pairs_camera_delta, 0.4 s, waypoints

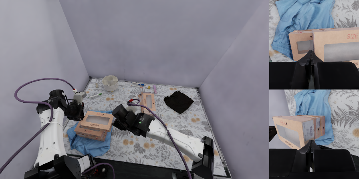R -117 194 621, -48 7 87, 74 57 36, 0. L -311 169 647, 21 24 95, 97 8 -24, 0. Camera 805, 3 -66 -75

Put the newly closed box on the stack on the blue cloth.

R: position x=-76 y=-8 z=-8 rotation rx=+1.2 ry=-4.7 rz=+2.0 | L: position x=-29 y=+1 z=-7 rotation rx=-0.9 ry=+7.1 rz=-5.1
